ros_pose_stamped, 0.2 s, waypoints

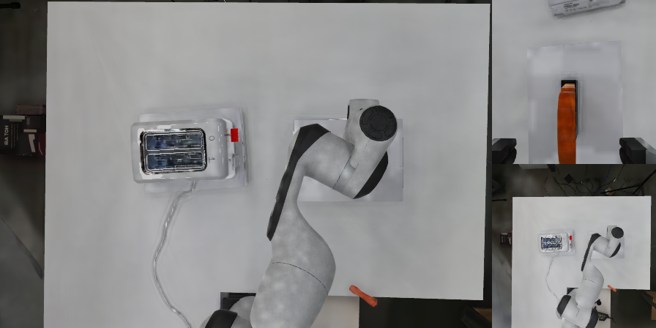R 492 -243 270, -16 1 -99, 99 1 -16, 78. Camera 481 -64 1558, -2 6 -100, 2 -100 -6
pose: {position: {x: 0.4920, y: -0.2430, z: 0.2697}, orientation: {x: -0.700, y: -0.709, z: 0.056, w: 0.061}}
gripper: {position: 0.0780}

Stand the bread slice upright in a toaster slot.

pose: {position: {x: 0.4839, y: -0.2533, z: 0.2394}, orientation: {x: -0.699, y: -0.711, z: 0.054, w: 0.058}}
